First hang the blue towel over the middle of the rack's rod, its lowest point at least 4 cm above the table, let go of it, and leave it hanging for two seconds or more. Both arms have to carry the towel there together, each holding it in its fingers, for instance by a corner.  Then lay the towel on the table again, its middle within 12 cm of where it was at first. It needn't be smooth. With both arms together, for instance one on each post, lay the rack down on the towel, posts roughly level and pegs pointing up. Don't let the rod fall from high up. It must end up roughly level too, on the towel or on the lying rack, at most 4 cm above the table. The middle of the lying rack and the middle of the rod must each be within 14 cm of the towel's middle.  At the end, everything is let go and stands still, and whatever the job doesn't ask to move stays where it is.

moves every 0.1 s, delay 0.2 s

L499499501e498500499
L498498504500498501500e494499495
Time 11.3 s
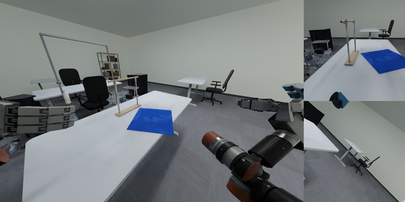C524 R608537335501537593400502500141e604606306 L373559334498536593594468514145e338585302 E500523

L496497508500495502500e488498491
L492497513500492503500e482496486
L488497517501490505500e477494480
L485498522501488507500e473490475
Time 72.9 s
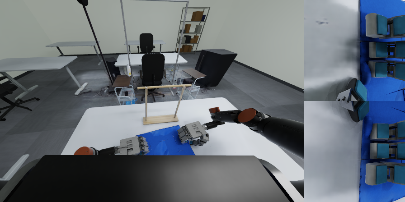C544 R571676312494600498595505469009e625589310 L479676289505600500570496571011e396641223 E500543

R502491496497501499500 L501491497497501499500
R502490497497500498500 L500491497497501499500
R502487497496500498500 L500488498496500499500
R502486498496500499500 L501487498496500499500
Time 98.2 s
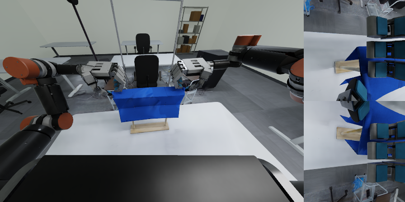C544 R545575353494599508587509452008e615526304 L448575346504599509582491557010e384592309 E500543

R500503500499499500500 L500503500
R500503500 L500502500499500500500
R499503500 L500502500
R500502500499500500500 L500503500499500500500
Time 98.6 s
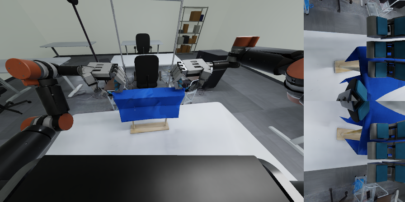C544 R546576353494600507588509453008e615527305 L448576346505600508582491557010e384593308 E500543

R500502500 L500503500
R499503500 L500503500
R500503500499500500500 L500503500499500500500
hold
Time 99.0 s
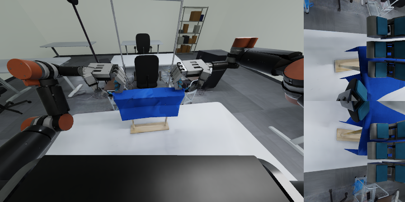C544 R545577353494600506588508453008e615528305 L448577346505600507582492557010e384594308 E500543

hold
hold
hold
hold
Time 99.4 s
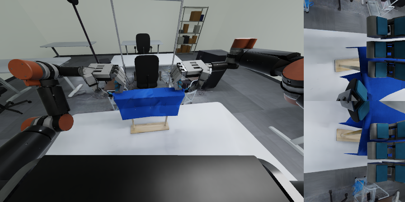C544 R546577353494600505588508453008e614528306 L448577346505600507582492557010e384594308 E500543

hold
hold
R500499500500500500507 L500499500500500500506
R500499500500500500507 L500499500500500500506
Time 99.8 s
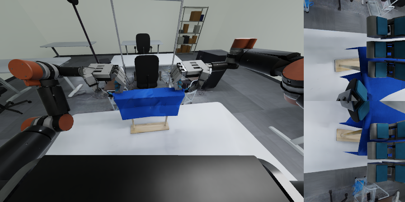C544 R546577353494600505588508453008e614528306 L448578346505600506582492557010e384594308 E500543

R500498500500500500509 L500498500500500500508
R500497500500500500507 L500497500500500500507
R499497500500500500510 L500497500500500500510
R499497500500500500508 L500497500500500500507
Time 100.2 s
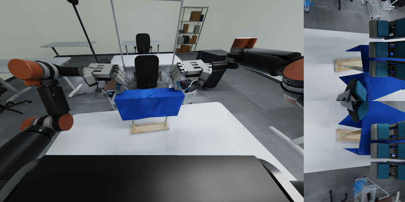C544 R546577353494600505588508453016e614528306 L448577346505600506582492557017e384594308 E500543

R500495500500500500512 L500495500500500500512
R500493500500500500509 L500493500500500500510
R500490500500500500514 L500490500500500500514
R500488500500500500511 L500488500500500500510
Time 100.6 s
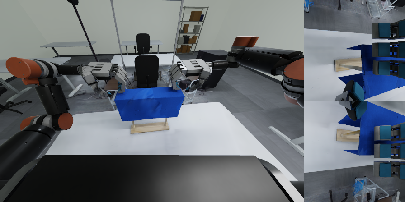C544 R545575353494600505588507452029e614528305 L447575346505600506582493557030e384592309 E500543

R500493500500500500506 L500493500500500500505
R500498500 L500498500
hold
hold
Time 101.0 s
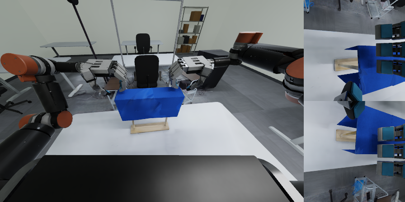C544 R546572353494600505588507452040e614526305 L447572346505600506582493557041e384590310 E500543

hold
hold
hold
hold
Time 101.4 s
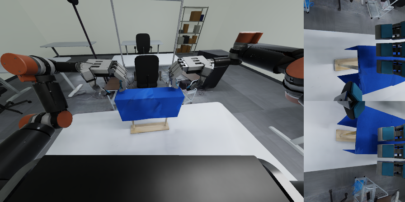C544 R546572353494600505588507452040e614526305 L447572346505600506582493557041e384590310 E500543

hold
hold
hold
hold
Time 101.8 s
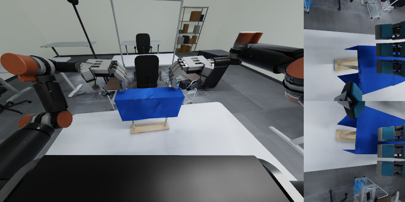C544 R546572353494600505588507452040e614526305 L447572346505600506582493557041e384590310 E500543

hold
hold
hold
hold
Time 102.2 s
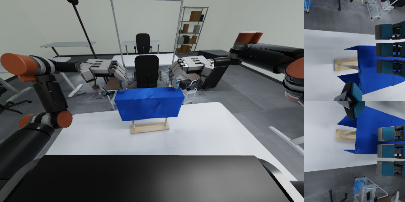C544 R546572353494600505588507452040e614526305 L447572346505600506582493557041e384590310 E500543

hold
hold
hold
hold
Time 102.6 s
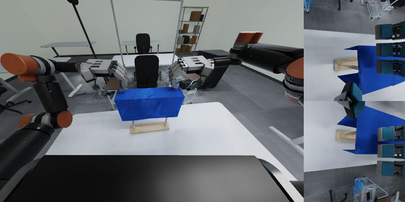C544 R546572353494600505588507452040e614526305 L447572346505600506582493557041e384590310 E500543

hold
hold
hold
hold
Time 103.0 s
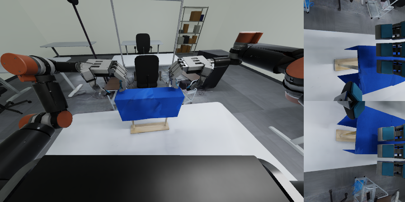C544 R546572353494600505588507452040e614526305 L447572346505600506582493557041e384590310 E500543

hold
hold
hold
R500503499498500500500 L502503500498500500500
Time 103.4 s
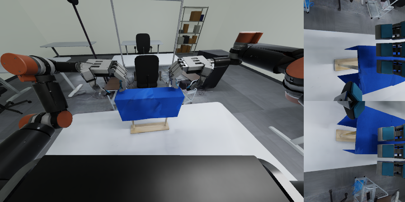C544 R546572353494600505588507452040e614527305 L447572346505600506582493557041e384590310 E500543

R500506498496501500500 L503506500496500500500
R500505499497501500500 L502504500497500500500
R501505499497500500500 L502504500497500499500
R500506499496500499500 L503505500496501499500
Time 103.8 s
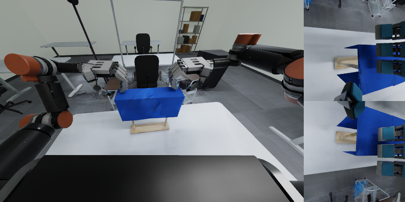C544 R545573353494600502587506452040e614527305 L448573345505600503582495557041e385590310 E500543

R500505499496500499500 L502505500496501500500
R500504500498500500493 L501504500498500500493
R500505500499500500493 L501504500499500500493
R500505500 L501505499
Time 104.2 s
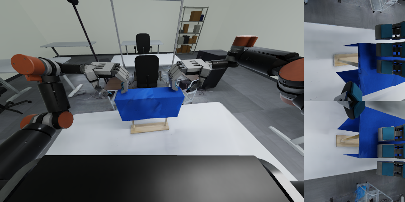C544 R546575352495600497587503451040e613529306 L449575346505600498582497557040e385591310 E500543

R500504500 L500504499
R500504500499500500500 L500504500499500500500
R500503500 L500503500
R500503500500500500495 L500503500499500500494
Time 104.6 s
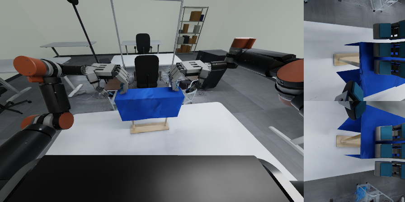C544 R546577352495600496587502451032e613530307 L449577345505600497582497557033e385592309 E500543

R500503500500500500495 L500503500500500500494
R500503500 L500503500
hold
R500502500500500500495 L500501500500500500495
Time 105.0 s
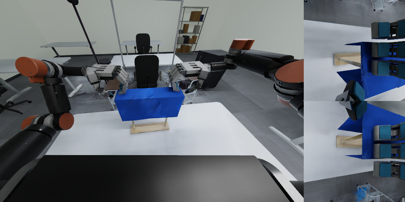C544 R546578352495600495587502451026e613531307 L449578345505600496582498557026e385592309 E500543

R500503500500500500495 L500502500500500500495
R501503500 L500503500
L500502500
hold
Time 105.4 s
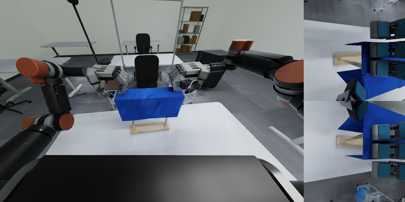C544 R546578352495600495587502451020e613532307 L449578345505600496582498557020e385593309 E500543

R500501500 L500501500
R499502500500500500495 L501502500500500500495
R499503500500500500495 L501503500500500500495
R499502500 L501502500
